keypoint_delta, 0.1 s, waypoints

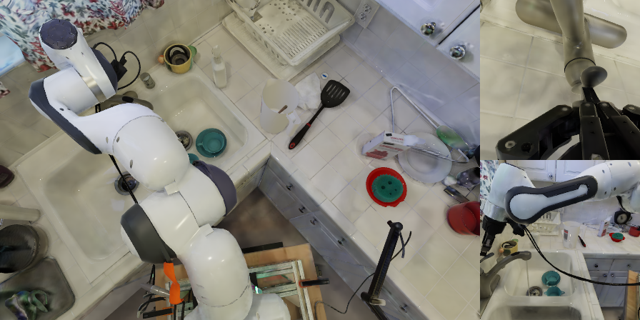R -498 746 478, -38 89 24, -50 2 -86, 1. Camera 1003, 0 96 28, 100 0 0

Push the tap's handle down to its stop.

R514511490502505487507504495
